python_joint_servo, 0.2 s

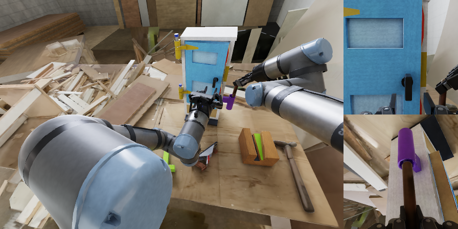R joints -76 -105 -98 -27 112 154, 695 -169 291, 49 51 -71, -73 68 -1, 16. L joints -112 -114 -120 55 96 -1, 583 -39 330, 96 -27 0, -27 -96 0, 40. Camera 73 6 734, 65 19 -74, 17 -98 -10
right.servo_j([-1.333, -1.836, -1.710, -0.466, 1.963, 2.696])
right.gripper.move(0.016)
left.servo_j([-1.948, -1.994, -2.102, 0.955, 1.671, -0.009])
left.gripper.move(0.040)

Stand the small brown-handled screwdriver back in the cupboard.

right.servo_j([-1.333, -1.868, -1.753, -0.393, 1.965, 2.700])
right.gripper.move(0.004)
